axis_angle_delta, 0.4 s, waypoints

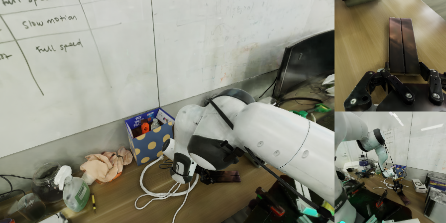R 462 -144 13, -45 -54 -71, -77 64 0, 66. Camera 117 398 902, 64 -48 -59, -62 -78 -4

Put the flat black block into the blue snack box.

gripper: 2.3
